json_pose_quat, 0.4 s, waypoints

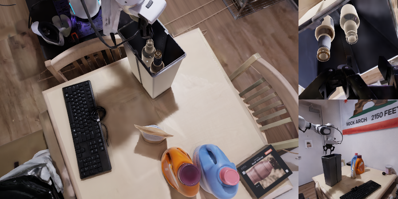R 502 161 387, -6 26 -96, -93 34 15, 48. Camera 897 -20 1023, -25 11 -96, 42 91 -1
{"arm": {"position": [0.502, 0.161, 0.387], "rotation": [0.050, -0.559, 0.818, 0.124], "gripper": 0.048}}

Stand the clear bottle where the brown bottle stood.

{"arm": {"position": [0.508, 0.157, 0.307], "rotation": [0.056, -0.521, 0.845, 0.103]}}
